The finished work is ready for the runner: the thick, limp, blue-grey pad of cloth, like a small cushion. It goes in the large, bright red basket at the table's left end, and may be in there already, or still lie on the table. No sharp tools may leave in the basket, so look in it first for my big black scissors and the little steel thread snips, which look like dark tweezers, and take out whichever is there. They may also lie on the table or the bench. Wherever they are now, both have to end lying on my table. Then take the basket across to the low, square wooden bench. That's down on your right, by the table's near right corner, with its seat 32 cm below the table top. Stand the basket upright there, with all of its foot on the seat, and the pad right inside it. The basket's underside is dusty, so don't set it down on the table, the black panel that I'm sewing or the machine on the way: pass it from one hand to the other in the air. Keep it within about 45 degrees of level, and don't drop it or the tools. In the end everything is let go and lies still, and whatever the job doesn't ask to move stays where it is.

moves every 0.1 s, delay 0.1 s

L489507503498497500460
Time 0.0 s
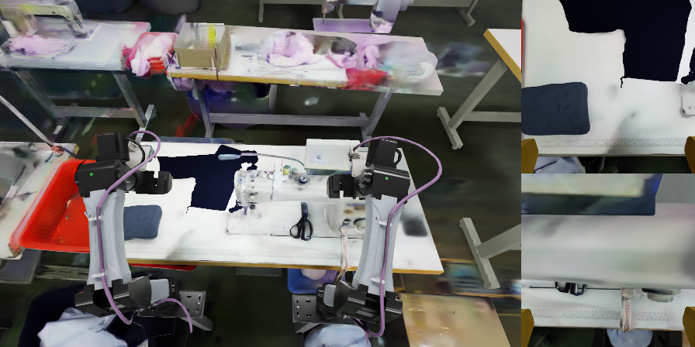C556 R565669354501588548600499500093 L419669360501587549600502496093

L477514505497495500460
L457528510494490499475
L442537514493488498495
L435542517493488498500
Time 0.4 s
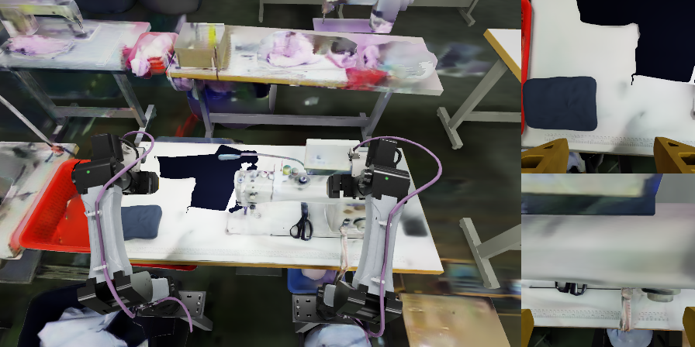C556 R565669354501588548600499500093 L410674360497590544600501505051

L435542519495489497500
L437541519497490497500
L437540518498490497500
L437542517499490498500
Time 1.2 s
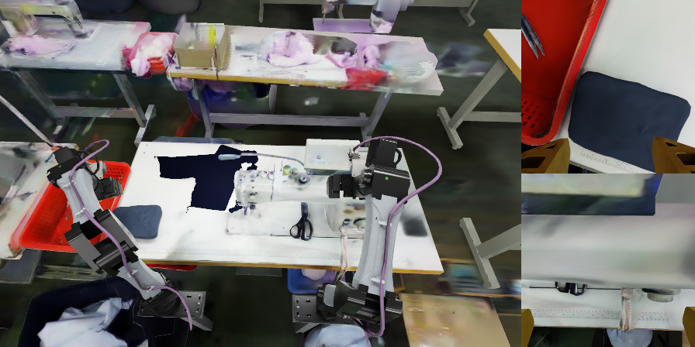C556 R565669354501588548600499500093 L368706368491596527593499536050

L429537515502489503500
L428537514503489503500
L429540512502488503500
L431545510502487503500
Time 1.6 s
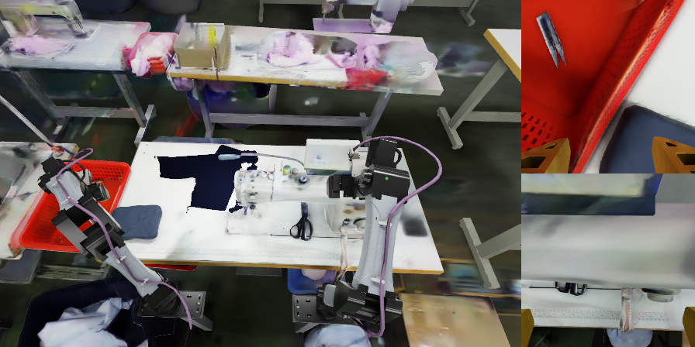C556 R565669354501588548600499500093 L348723372489596524589499546050

L434549509502485502500
L439553508502485503500
L441556507502484504500
L451553506501485506500
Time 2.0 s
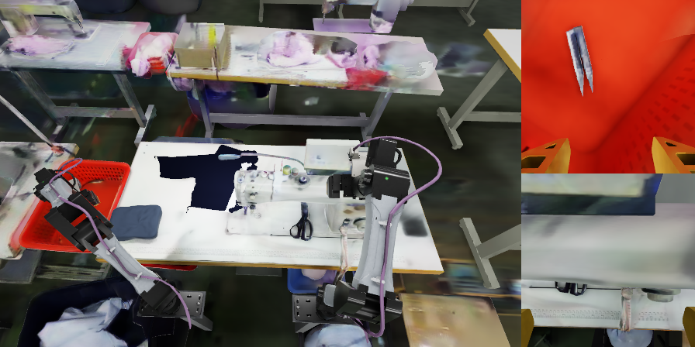C556 R565669354501588548600499500093 L329741375486596522582499557050

L459549505500487507500
L469537505499489508500
L473527505499491509500
L479513504500493508500
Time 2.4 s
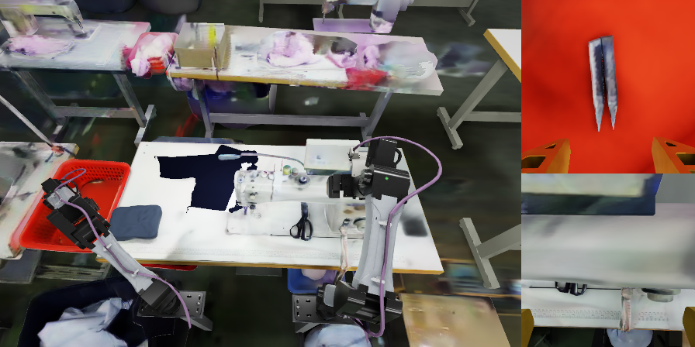C556 R565669354501588548600499500093 L320758375480596518575503566050

L484503505500496506500
L489499504501497504500
L492500503500498502500
L494501502
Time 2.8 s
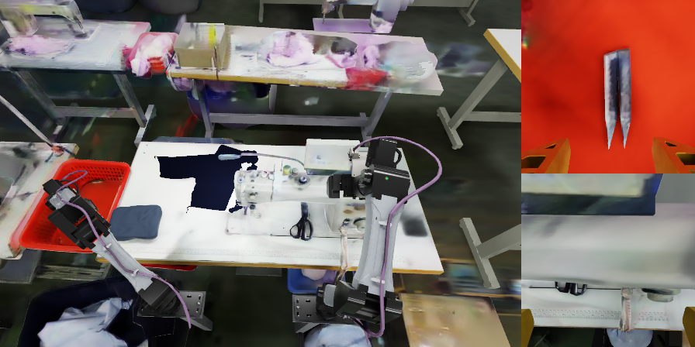C556 R565669354501588548600499500093 L317760376475595518573507568050

L495502502
L497503501
L500503499
L501503499
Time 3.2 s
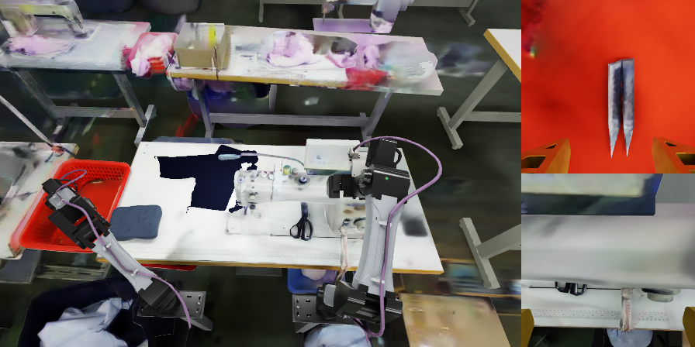C556 R565669354501588548600499500093 L315760377473595518572508569050

L502501499
hold
L502500499
L502500498
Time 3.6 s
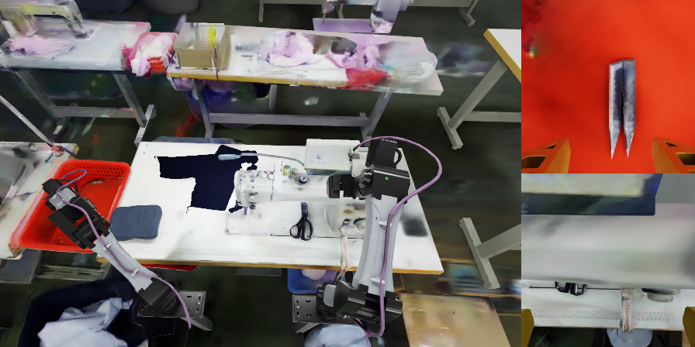C556 R565669354501588548600499500093 L315760377473595518572508569050

L502500499
hold
hold
hold
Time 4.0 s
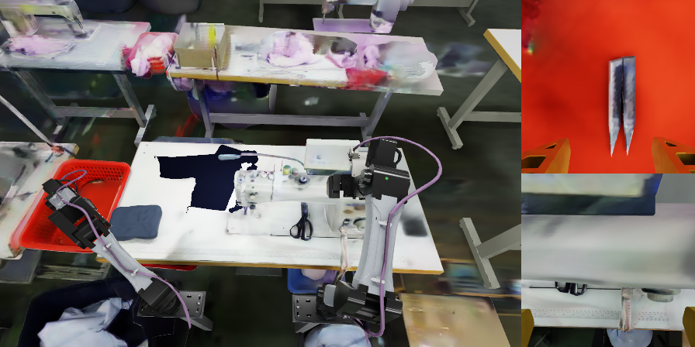C556 R565669354501588548600499500093 L316760376473595517572508569050

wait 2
L501510504
L502519508
L502520508
L500522509
L496518509502500503500
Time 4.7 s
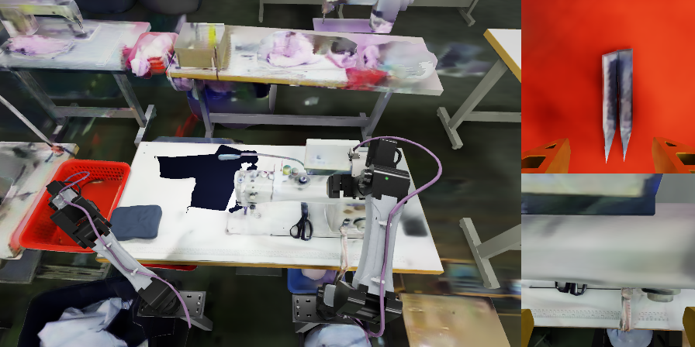C556 R565669354501588548600499500093 L317765376476596515572507569050

L492514509503500504500
L491512509503500504500
L492508508503500503500
L493507507502500503500
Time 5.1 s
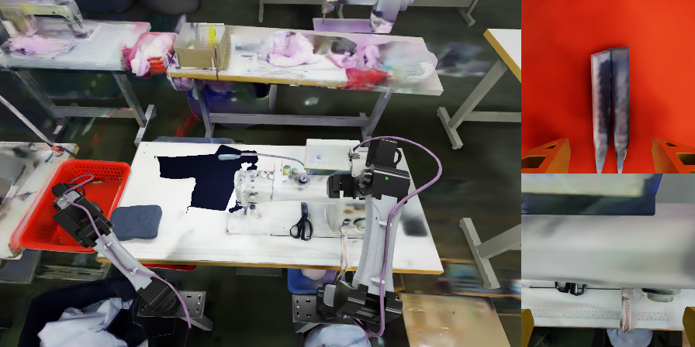C556 R565669354501588548600499500093 L317771377476596515572507569050

L493506507502500503500
L493506507502500503500
L494507507502500503500
L494509506502500503500
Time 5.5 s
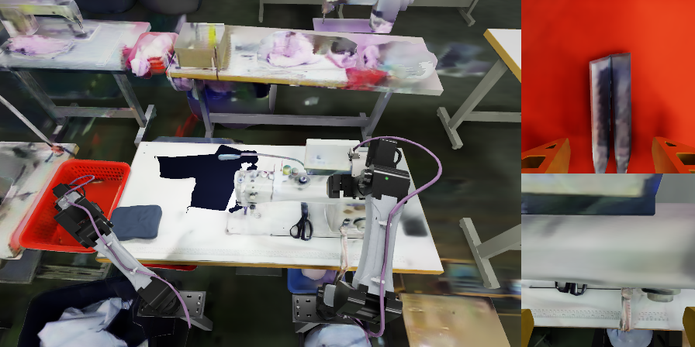C556 R565669354501588548600499500093 L317773378476596515572507569050

L494507506502500503500
L494505506502500503500
L495504505502500502500
L497505504
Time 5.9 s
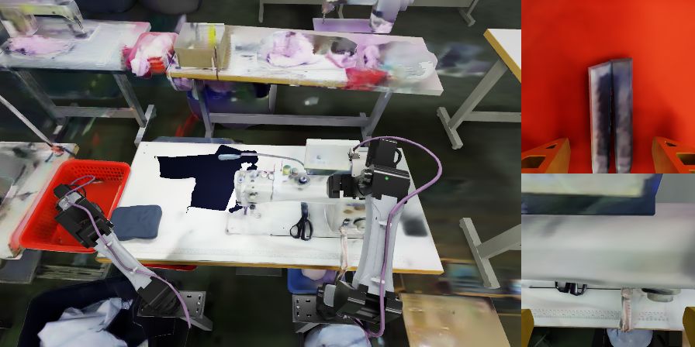C556 R565669354501588548600499500093 L316774378475595516572507569050

L497505504
L498505504
L498505503
L499504502
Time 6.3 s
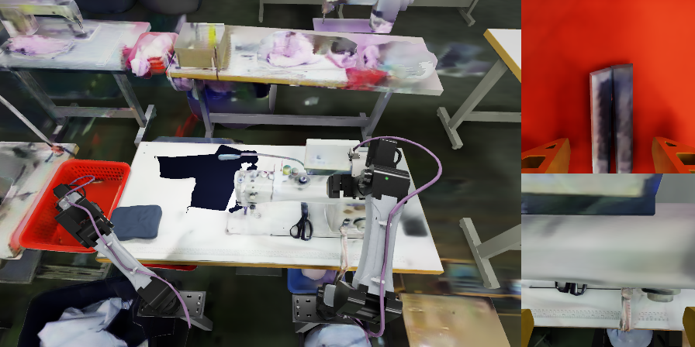C556 R565669354501588548600499500093 L315774379474595517572507569050

L500505502
L501505501
L501505500
L502505500
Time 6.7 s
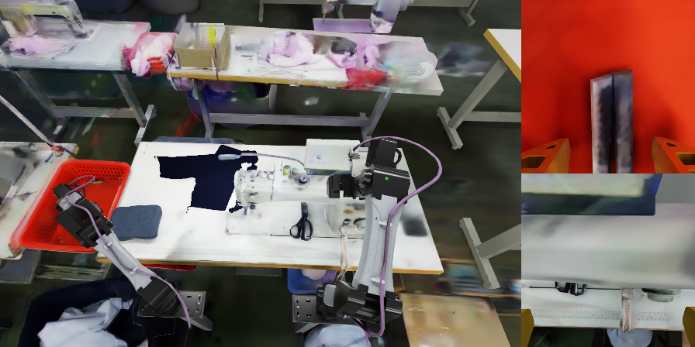C556 R565669354501588548600499500093 L315774380473595518572508569050

L502505499
L502505499500500500460
L502505499500500500460
L503505497499500499469
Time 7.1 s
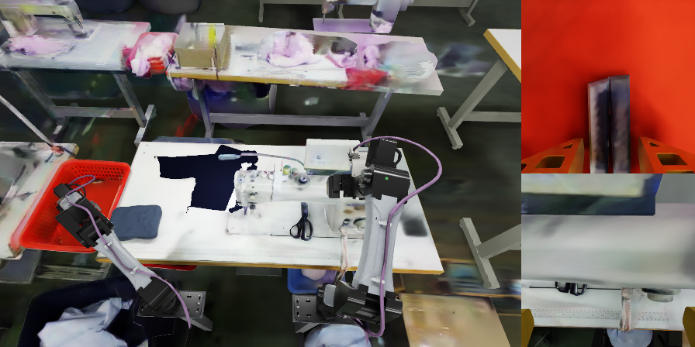C556 R565669354501588548600499500093 L314774381472594519572507569028

L503505495498500499476
L503505495498500498476
L504505495498500498476
L504504496
L504504496
L504504496
L504504496
L504504497
L504504496
L504504496
L504504496
L504495498498501500490
L504486500498502501490
L504469502498503502490
L505452504498504503490
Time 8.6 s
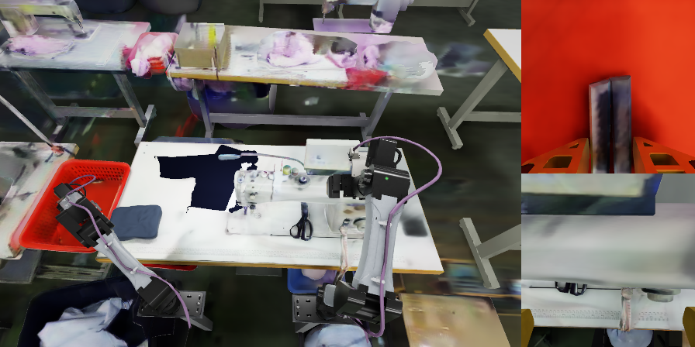C556 R565669354501588548600499500093 L314774381472594519572508569025

L508426509499506503490
L509399515501507504490
L512378523504507505490
L513363529507506506490
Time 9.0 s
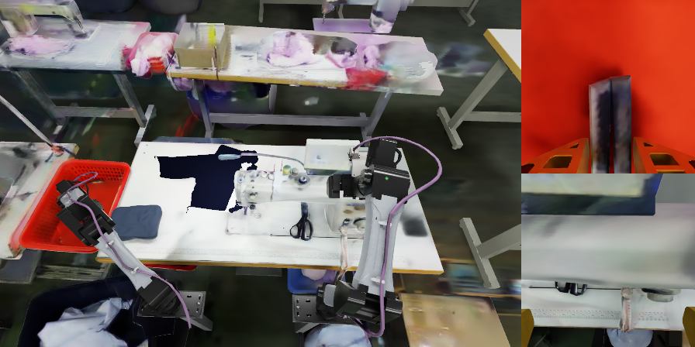C556 R565669354501588548600499500093 L320768380476596514574509566025

L527367532508504506490
L544381530507502504490
L563407528505500501490
L573427528503498501490
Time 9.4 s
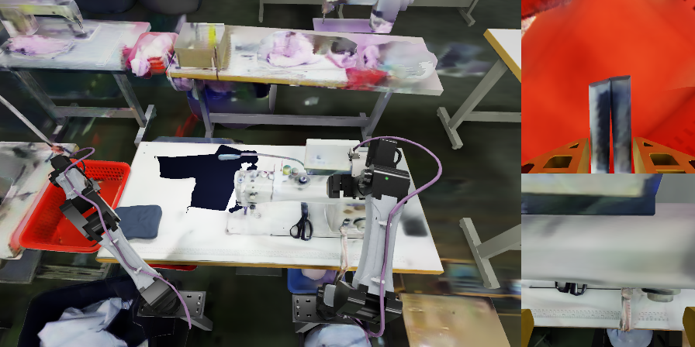C556 R565669354501588548600499500093 L329741391475595519578509562025

L578449523503495500490
L579463518503493500490
L575474511504491499490
L569477511507491499490
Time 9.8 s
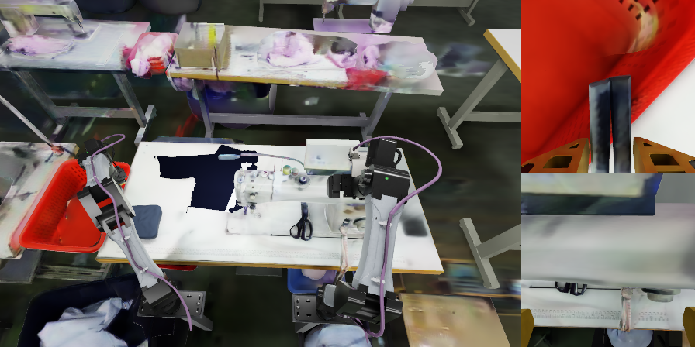C556 R565669354501588548600499500093 L357738398479597514579508561025

L557477509509492499490
L547475510510493500490
L532472510511494501490
L523470509511495501490
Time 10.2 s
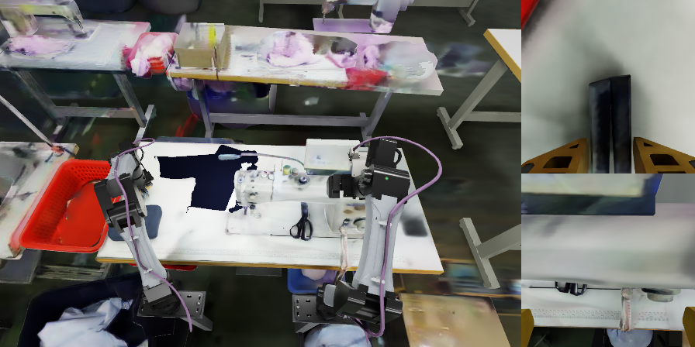C556 R565669354501588548600499500093 L379744397484598508577507563025

L511471510511496501490
L504476509510498501490
L500481508510499501490
L501485507509499501490
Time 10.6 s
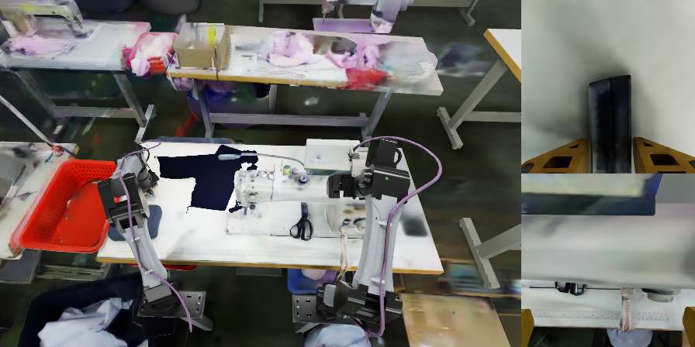C556 R565669354501588548600499500093 L383745397484598511575505566025

L502487506507500501490
L502489505506500500490
L502490503505500500490
L503491501504500499490
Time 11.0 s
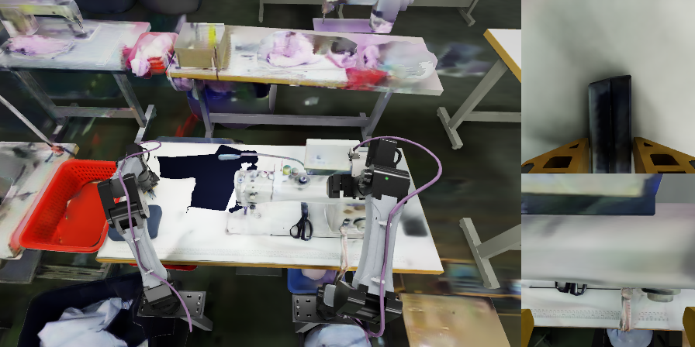C556 R565669354501588548600499500093 L382746398482597514574504567025

L503492501503500499490
L503492501503500499490
L503492501
L503492501
L503492501
L503492501503500499490
L503492501
L503492501
L503492501
L503492501
L503492501503500499532
L503492501503500499532
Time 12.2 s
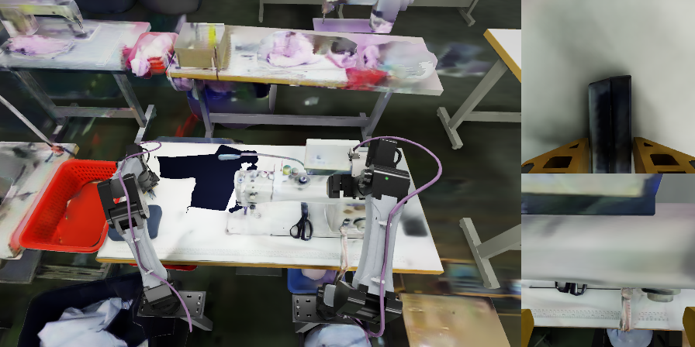C556 R565669354501588548600499500093 L382746398482597515574504567027

L503493501503500499527
L505493501502501498500
L505493501502501498500
L505493500502501498500
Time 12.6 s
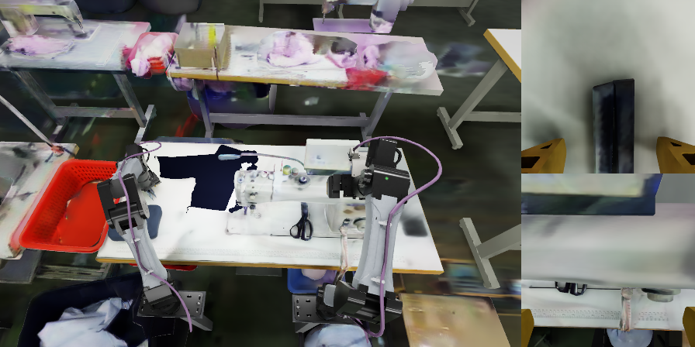C556 R565669354501588548600499500093 L381746399480597516574504567055

L505493500502501498500
L505493500502501498500
L505493501
L505493500
L505493500
L505493500
L505493501
L505493500
L505493500
L504485501502500498537
L503476502502499499537
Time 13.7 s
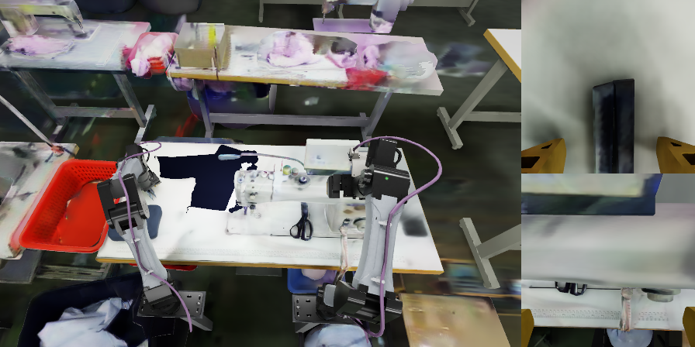C556 R565669354501588548600499500093 L381746399480597516574504567064

L503461500503494499520
L502445499503490499500
L502431490505480499500
L502421483507471499500
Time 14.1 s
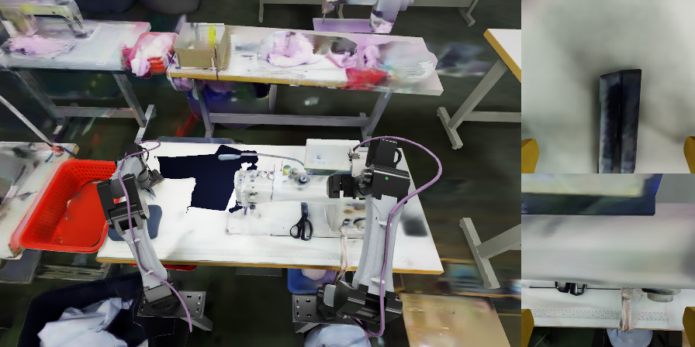C556 R565669354501588548600499500093 L382743397481597512569504572092

L504421464507464500500
L504421452507460502500
L506430437505459503500
L509443423502459502500
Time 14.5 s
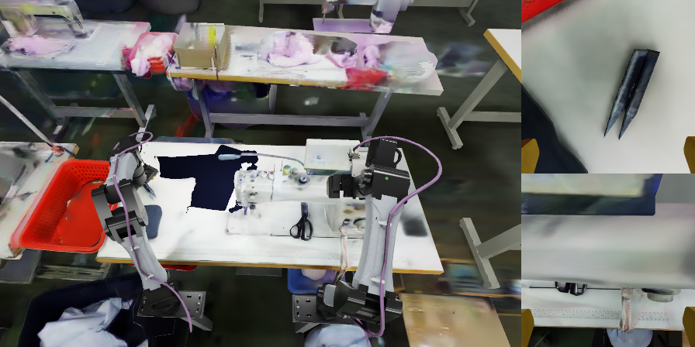C556 R565669354501588548600499500093 L384728389480597511544499590092

L508457424499463502500
L504464429498466503500
L501469444499472504500
L501472453499478504500
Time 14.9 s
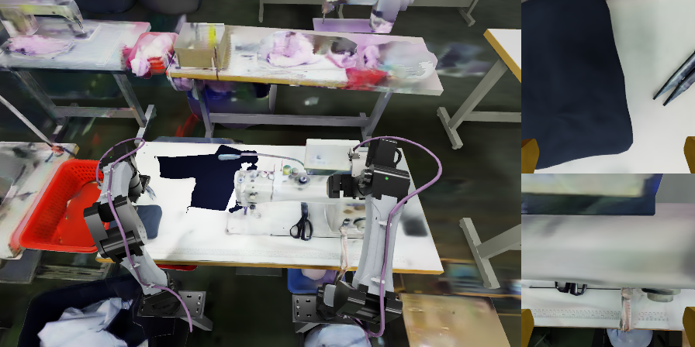C556 R565669354501588548600499500093 L387720369478598501512501599092

L499475468500485504500
L498477478501491504500
L497478484501494504500
L497479486501496504500
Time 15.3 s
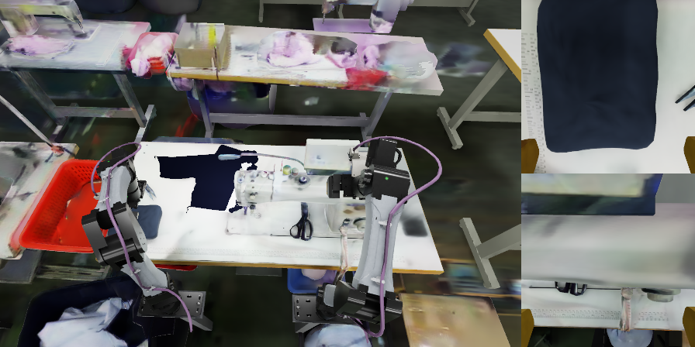C556 R565669354501588548600499500093 L388718362478597497498503600092

L497478487501497504500
L497478487501498504500
L497480489502498503500
L497485493
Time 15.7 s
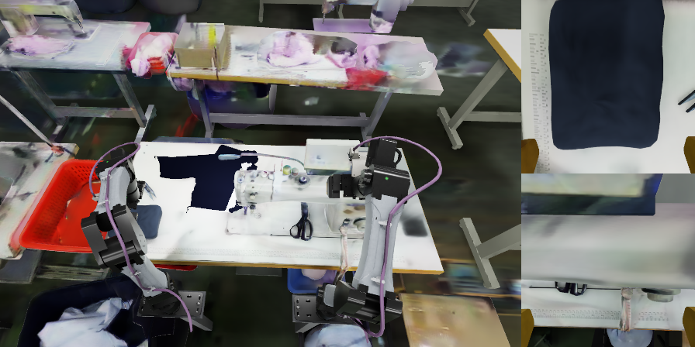C556 R565669354501588548600499500093 L387716360476597497496502600092

L498492497
L499498501
L500499503
L499499504
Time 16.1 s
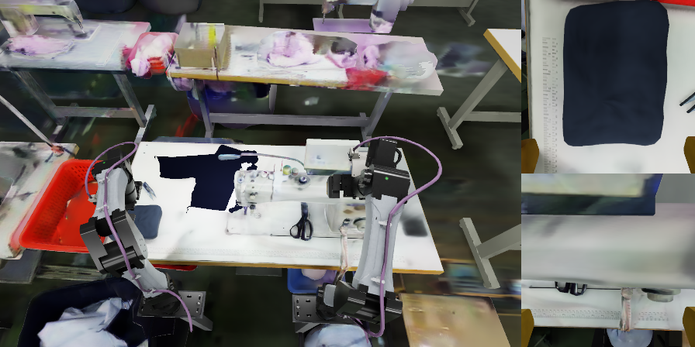C556 R565669354501588548600499500093 L387713358475597497495502600092

L499499504
L499499504
L499499504
L499499504
L500499503
L500500503
L500501502
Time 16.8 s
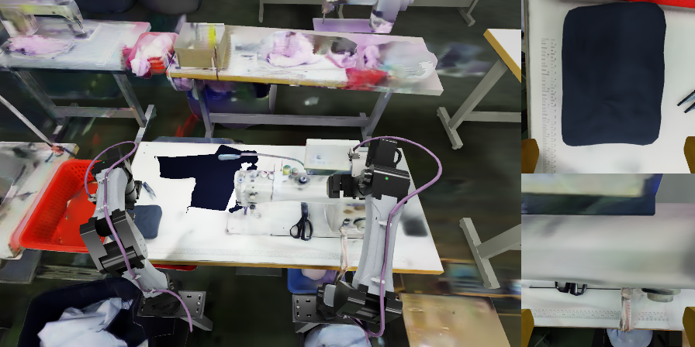C556 R565669354501588548600499500093 L387713358475597497495501600092

L500501502
L500501502
L500501502
L500501502
L500502501
hold
L498514501
L495525501500501500500
L493537500
L492546496498502499500
L491548497498502499500
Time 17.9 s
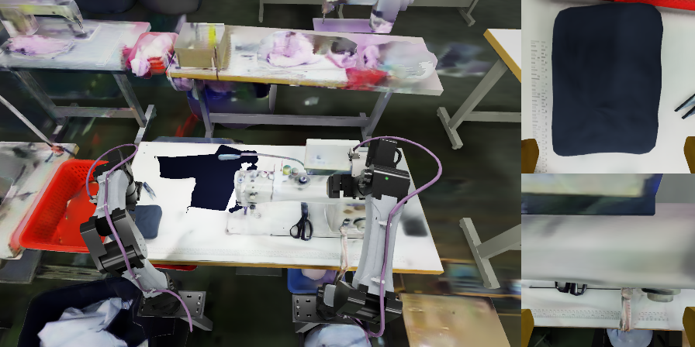C556 R565669354501588548600499500093 L385718359474597499494499600092

L491545498499503499500
L493533500
L495529500
L497526499
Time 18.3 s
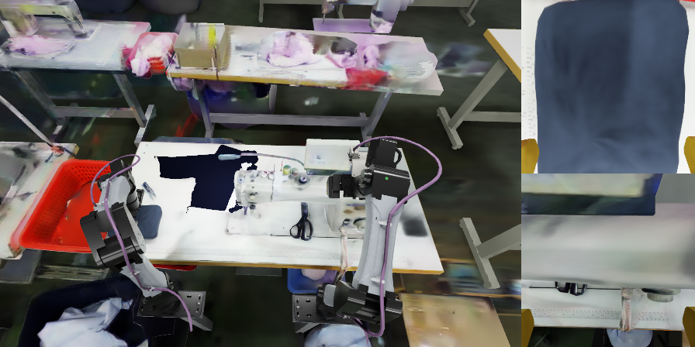C556 R565669354501588548600499500093 L383728359474597498495500600092

L498528496
L499527495498502498500
L500522494498502498500
L501520495498502498500
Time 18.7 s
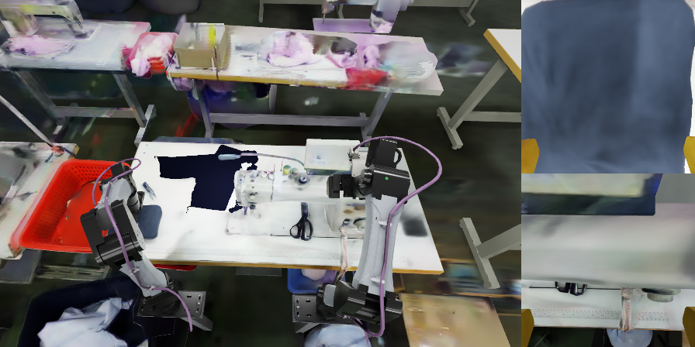C556 R565669354501588548600499500093 L381733360473596499495500600092

L501519494498501498500
L502519494498501498500
L501521493498501498500
L501522493498501498500
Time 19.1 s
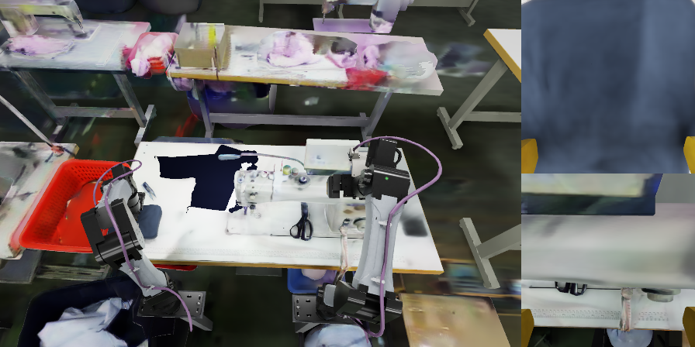C556 R565669354501588548600499500093 L381735360473596500496499600092

L501523493497501498500
L501522493497501498500
L501522493497501498500
L501522493497501498500
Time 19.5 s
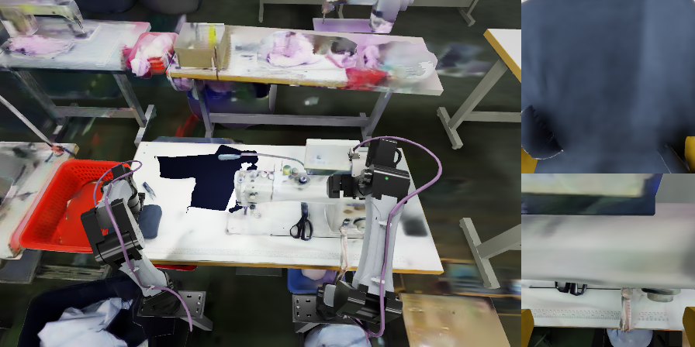C556 R565669354501588548600499500093 L381735360473596500496499600092

L501522493497501498500
L501522493497501498500
L501522493497501497500
L502522493497501497500
L502521493497501498500
L502521493497500497500
L502521493497500497500
L502521493497500497460
L502521493497501498460
L503522492497501497460
L506524490496501495460
